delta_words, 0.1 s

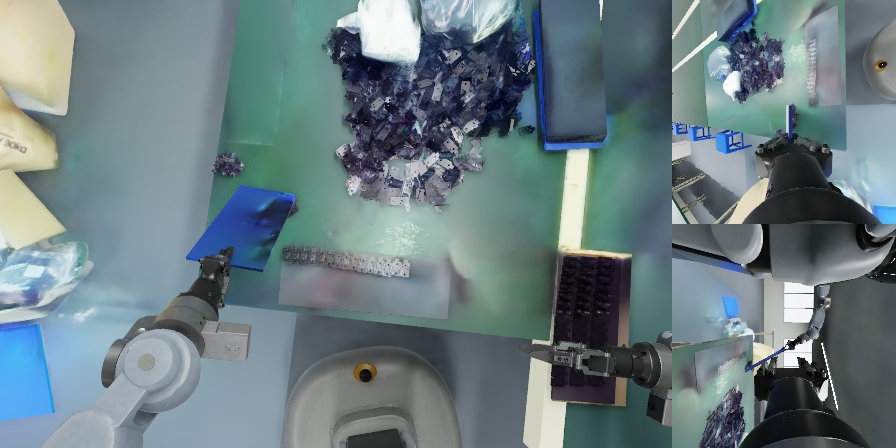R 316 791 -163, -99 0 11, 0 -100 0, 45. L -188 830 2, 8 87 49, -14 49 -86, 7. Camera 1080, 0 100 6, 100 0 0

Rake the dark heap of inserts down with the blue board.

R right 0 open 1 L down 6 near 13 tipnear 1 close 7
